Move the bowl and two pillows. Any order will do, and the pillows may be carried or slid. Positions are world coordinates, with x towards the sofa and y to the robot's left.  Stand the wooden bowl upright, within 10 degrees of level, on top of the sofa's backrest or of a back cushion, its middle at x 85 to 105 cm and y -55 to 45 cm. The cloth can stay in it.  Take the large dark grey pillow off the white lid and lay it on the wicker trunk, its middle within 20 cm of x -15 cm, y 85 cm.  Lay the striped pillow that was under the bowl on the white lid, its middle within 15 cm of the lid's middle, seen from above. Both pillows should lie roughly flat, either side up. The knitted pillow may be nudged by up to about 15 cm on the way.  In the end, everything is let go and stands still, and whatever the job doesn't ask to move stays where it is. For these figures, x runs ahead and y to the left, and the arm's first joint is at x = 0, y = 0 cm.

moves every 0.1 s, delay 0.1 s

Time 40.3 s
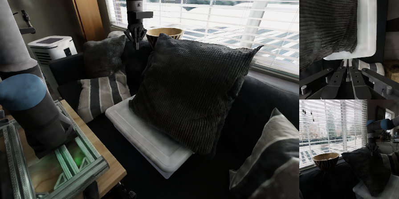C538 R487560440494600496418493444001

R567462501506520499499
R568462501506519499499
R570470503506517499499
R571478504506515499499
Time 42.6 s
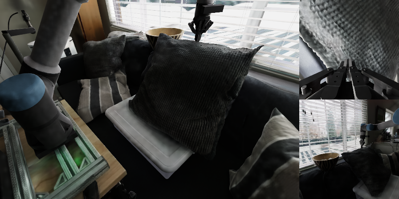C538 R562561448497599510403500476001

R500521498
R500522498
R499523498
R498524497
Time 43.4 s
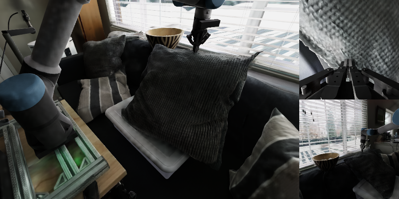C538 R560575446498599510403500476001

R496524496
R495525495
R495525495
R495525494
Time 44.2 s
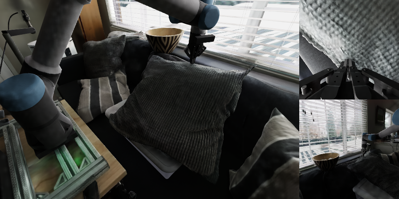C538 R557590443498599510403500476001

R494517493500500500540
R498499489500498500540
R502480485500496500540
R507459476500493500540
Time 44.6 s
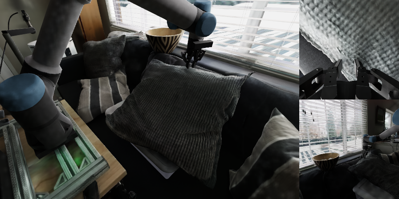C538 R556591439497599510404500474038

R508451469500491500540
R512457456501489499536
R514469447502489498524
R517485439503488497512
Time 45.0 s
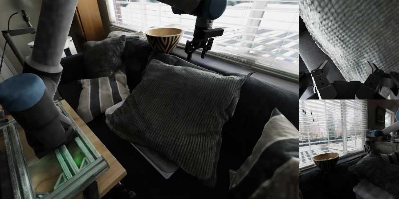C538 R560577425496599510408500462084

R517492437503488497500
R516498436503488497500
R516497436503489497500
R516497437503488497500
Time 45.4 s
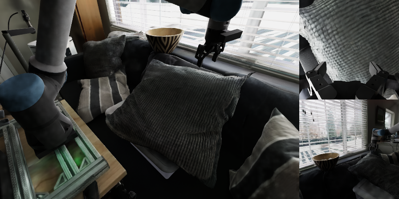C538 R566576401498599513414505449085

R516497437503488497500
R516498437503488497500
R516498437503489497500
R517502438504489497500
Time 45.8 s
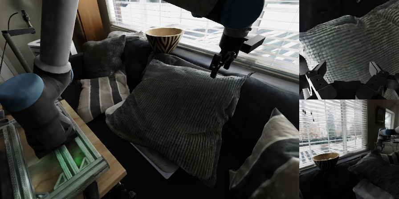C538 R572576378499599517423510437085

R517506438504489497500
R519517441504489498500
R520525444504490498500
R520533451505491498500
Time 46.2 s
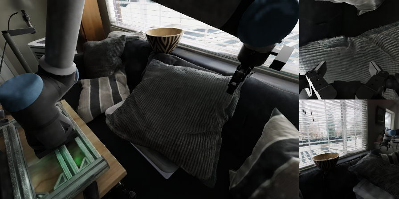C538 R578581356499598521433515427085

R519536455505492498500
R515530466504494499500
R512523475503496499500
R507511488
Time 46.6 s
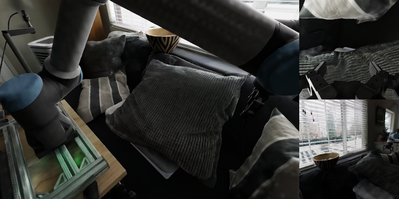C538 R584592343499597526439520423085

R504505496
hold
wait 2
R503511500
R505522499
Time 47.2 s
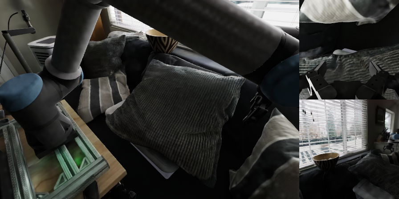C538 R585593342499596527440521423085

R508538498501500499500
R510546497502500499500
R509552499503499500500
R507552500504499502500
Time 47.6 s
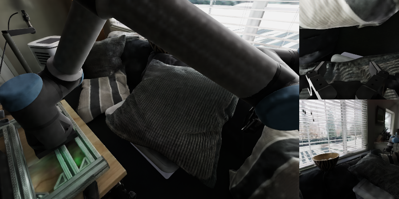C538 R588608341500596529440523423085

R503549503505498503500
R501545504505498504500
R498542507506496505500
R496541508506496507500
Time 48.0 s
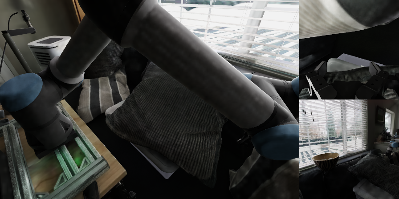C538 R588625342494594534441525423085

R496534508506496506500
R496527507505497505500
R498514504503498503500
R499506502
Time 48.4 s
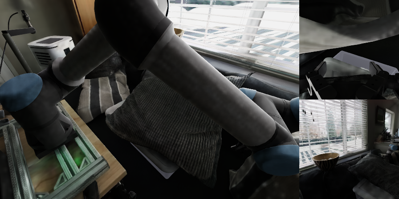C538 R587636345487591540443526422085

hold
hold
hold
R494503507502498502500
R488506513503496505500
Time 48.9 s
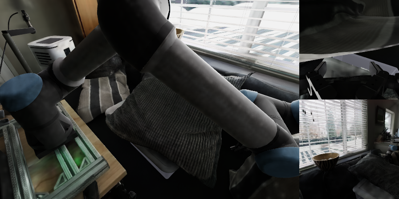C538 R587636345486590540443526422085

R482507519505495507500
R481507521505495507500
R479506522504496507500
R478507522503496507500
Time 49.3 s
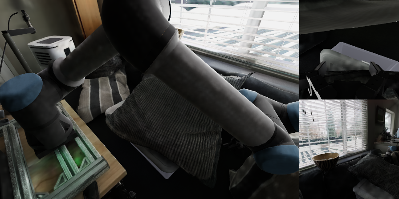C538 R580638352476586544446526420085

R476506523503496506500
R474506524503496506500
R472505525502497505500
R473503525501498505500
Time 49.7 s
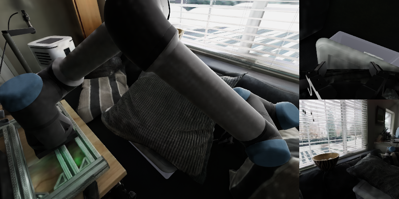C538 R571641360467583546447524418085

R473501525500499504500
R474499524500499503500
R473498524500499503500
R473498524500498503500
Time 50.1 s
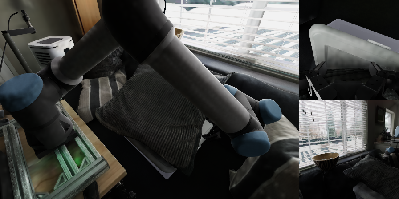C538 R561642368462581545447521418085

R473498524500498503500
R473498523500498502500
R473498522500499502500
R473498522499499502500
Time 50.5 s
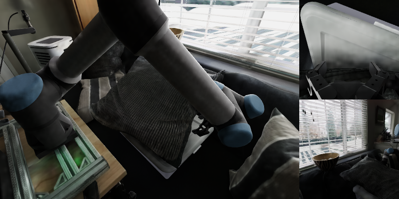C538 R551643376458580544448519416085

R473498523499499502500
R473498523499498502500
R472498522
R472497521499499502500
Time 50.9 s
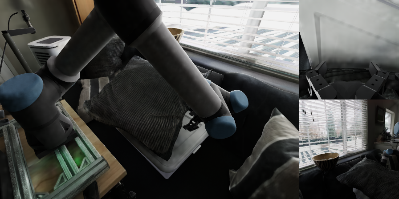C538 R541643384455579542449517415085

R472497521499499502500
R473497522499499502500
R472498522499498501500
R472498522499498501500
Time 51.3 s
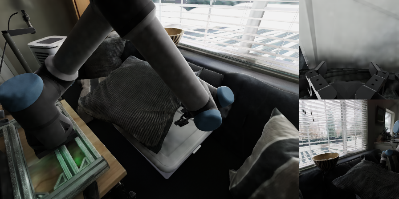C538 R531643391453578541450514415085

R471498522499498502500
R471498522
R471498523499499501500
R471498523499499501500
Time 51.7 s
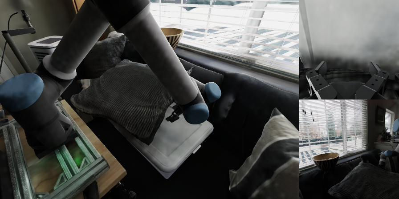C538 R521644398450577539451512413085

R471497523498499501500
R471497523499499501500
R471497524499498501500
R471498525
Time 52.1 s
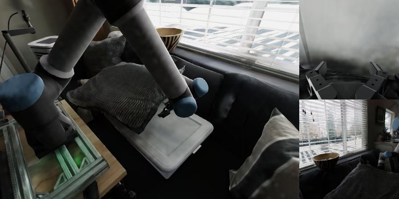C538 R510644406448577536453509412085

R470498526499498501500
R469498528499498501500
R468497530
R468497530499498501500
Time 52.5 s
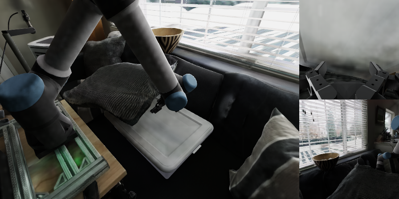C538 R499644416446577534455507411085

R469497530499498501500
R470497531499497501500
R469497533
R468496535500497500500
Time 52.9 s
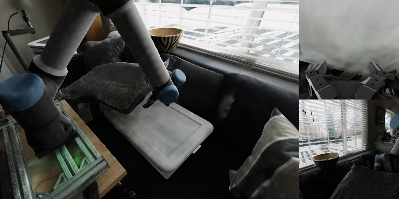C538 R488644427444577531457505410085

R465496539500497500500
R464495542500496500500
R463496544500496500500
R464495544500496500500
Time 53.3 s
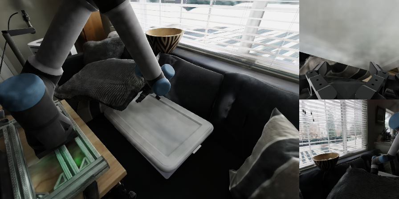C538 R475643441442577528461505408085

R464495544501496500500
R463495544501496500500
R462496544501495500500
R461495544501495500500
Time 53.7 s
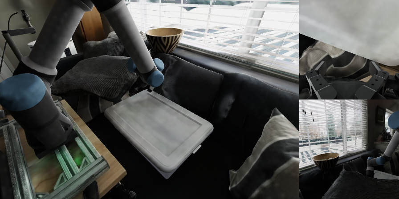C538 R462642456441576525467505406085

R460495544501495500500
R459494543501495500500
R458495540501495499500
R459495537502495499500
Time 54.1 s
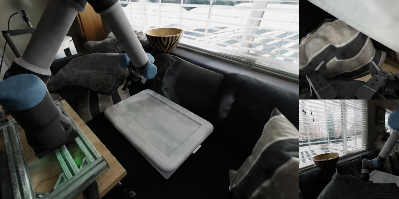C538 R447640472439576522473506404085

R458496533502495500500
R458496531501495500500
R458496529501496500500
R458496529501496500500
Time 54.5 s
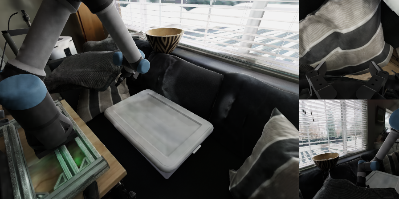C538 R432639483439577519479507403085

R465497524501497500500
R472497519501497500500
R486498510
R493499505
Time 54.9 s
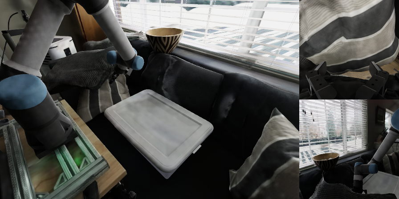C538 R422638490438576518483509402085

hold
hold
hold
hold
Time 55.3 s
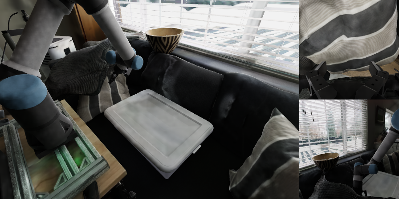C538 R421638490438576518482509402085

hold
hold
hold
hold
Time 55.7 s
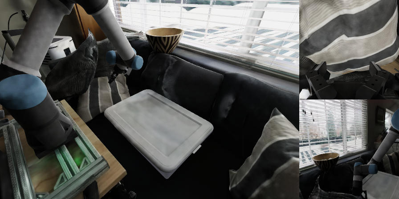C538 R421638490438576518482509402085

hold
hold
hold
hold
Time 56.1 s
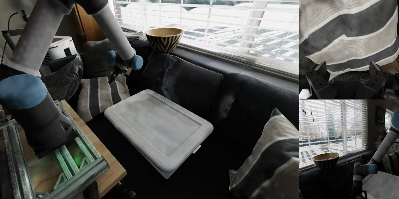C538 R421638490438576518482509402085

hold
hold
hold
hold
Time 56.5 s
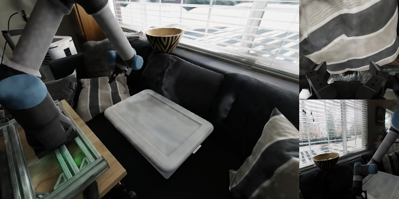C538 R421638490438576518482509402085

hold
hold
hold
hold
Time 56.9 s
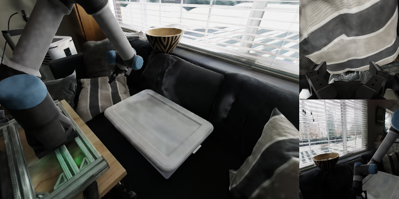C538 R421638490438576518482509402085

hold
R489501498499499500500
R477503496499498499500
R457507492498496498500
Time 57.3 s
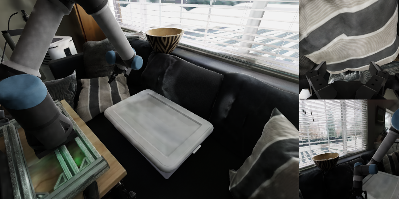C538 R418639490438576517483508402085

R448508490497495497500
R440509489496495497500
R440509489496495497500
R438509488497495497500
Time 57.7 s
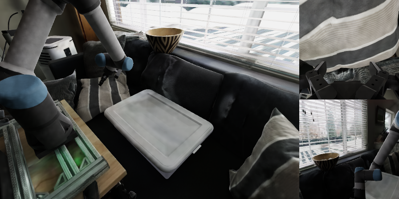C538 R397642487439579511489505401085

R439510487496494496500
R440512487496494496500
R441514488496495496500
R445519489498496496500
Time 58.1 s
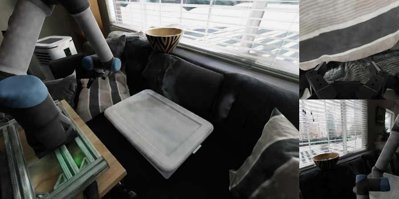C538 R375645483441581503496501400085

R450522490498496496500
R456526491499496495500
R457528493499497495500
R460528494500497496500
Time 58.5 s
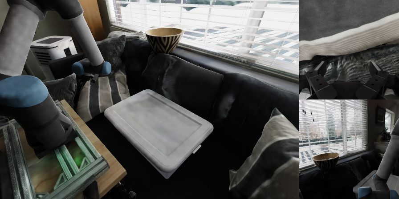C538 R357654480445584500501500400085

R462527495500497497500
R467523495500497499500
R471521496499497501500
R473517496499497503500
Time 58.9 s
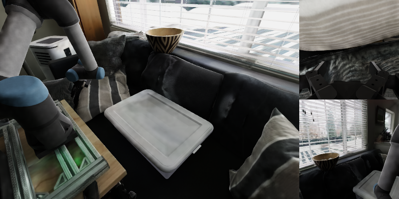C538 R344662479446584498505500400085

R471515496499497504500
R470511496500498505500
R469508496500499506500
R469505496500499506500
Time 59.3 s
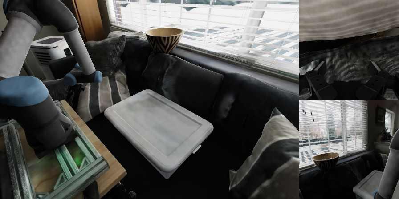C538 R333667477441581496507500400085

R468504496499499506500
R472504497499499506500
R474504497499499505500
R485502498
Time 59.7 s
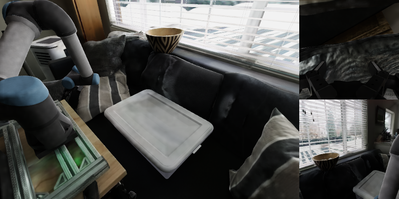C538 R323668476435576495508500400085

R493501498
hold
hold
R508491500500500500460
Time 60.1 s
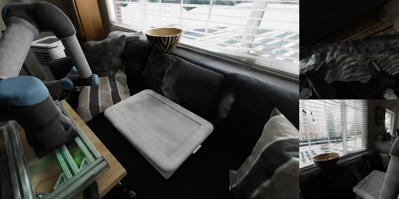C538 R321668476435576494509500400085

R516482500500500500460
R528469504501500500460
R533464506501500499460
R541462515504499495460
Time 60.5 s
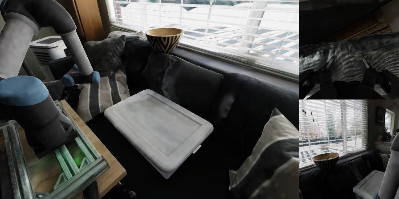C538 R328660477435575494509500400042

R544465522506498491460
R548470532510496486472
R549474537512495484487
R550475541513495482500
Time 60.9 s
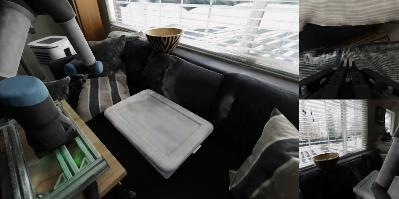C538 R344649486446584500514509401001

R551475542513495482500
R550474542513496482500
R551474542513495482500
R551473542513495482499
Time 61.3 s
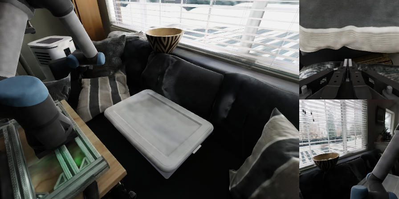C538 R361641501464593511523521405001

R551474542513495482499
R550477544512496484499
R549479546511497485499
R548485550509497488499
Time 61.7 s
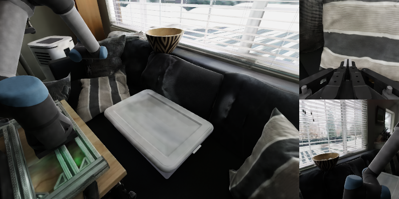C538 R378633517482595524533529410001

R546490551507498490499
R544498553504499494499
R542502553502500496499
R540507553
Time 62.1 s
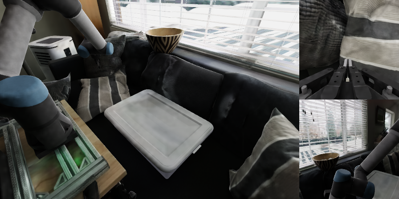C538 R393631536489595530538532413001

R539509553
R533512547
R528515541
R519519528
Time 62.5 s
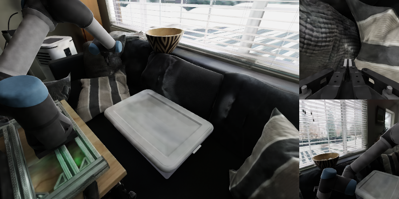C538 R404635553490595530538532413001

R515522521
R509526513
R507527510
R504528508
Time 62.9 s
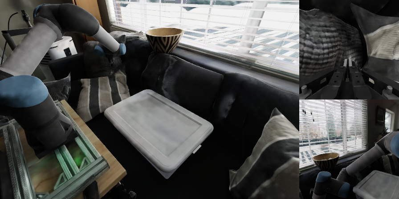C538 R408644560491595530538532413001

R504528508
R504528508
R504528508
R506523502
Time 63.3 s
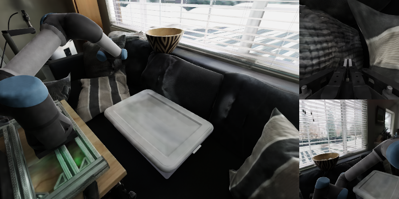C538 R408654563491595530538531413001

R508519496
R509507488
R508500484
R504482487
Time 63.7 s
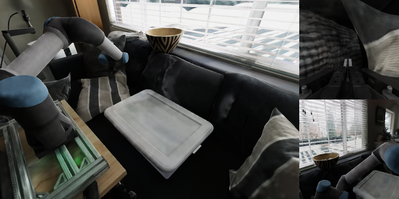C538 R410657560491595531538532413001

R500467494
R502452498498500499540
R506449495496500498540
R520447489490500494540
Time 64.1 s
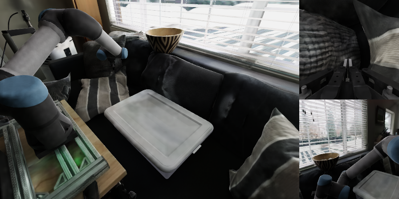C538 R411644558491595528538530413015

R532448483485500491540
R540451480482499489540
R540452480483499489540
R533462485487500491535
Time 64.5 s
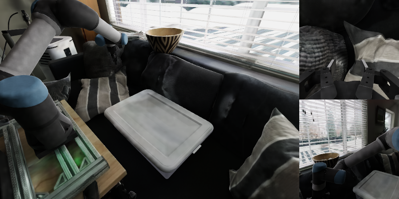C538 R422628551501600508541507409061

R526470489491500493524
R515483496496500497512
R509489499
R504493501
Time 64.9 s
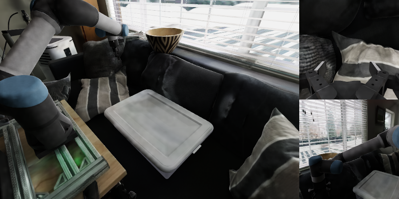C538 R427621549506600500542497409085

R503495500
R503495500
R503496500
R502497500
